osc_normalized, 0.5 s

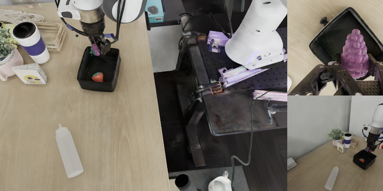R 564 -15 137, 3 -5 -100, -56 83 -6, 46. Camera 468 526 757, -6 -47 -88, -99 12 0

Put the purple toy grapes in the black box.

[0.023, -0.057, -0.072, 0.012, 0.008, -0.003, 0.86]
